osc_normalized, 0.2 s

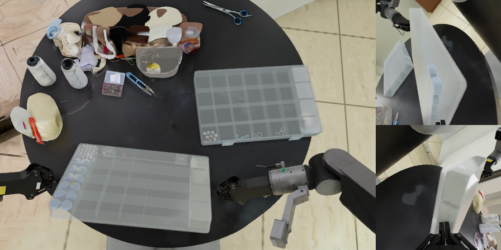R 215 -119 103, -10 91 -41, 48 41 78, 0. L 255 248 102, 16 -83 -53, -66 32 -69, 0. Camera 151 0 857, 30 -8 -95, -2 -100 7

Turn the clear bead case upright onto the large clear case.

[-0.006, -0.059, 0.027, 0.009, 0.106, -0.063, 1.00, -0.036, -0.050, 0.032, -0.035, 0.107, 0.026, 1.00]
